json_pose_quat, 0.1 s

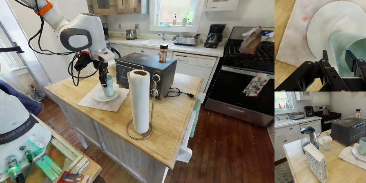R 402 -72 116, 10 8 -99, 75 65 13, 37. Camera 8 -539 448, 70 43 -56, 51 -86 -2
{"arm": {"position": [0.402, -0.072, 0.116], "rotation": [0.026, 0.415, 0.908, 0.058], "gripper": 0.037}}

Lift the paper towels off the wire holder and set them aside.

{"arm": {"rotation": [0.026, 0.414, 0.908, 0.056]}}
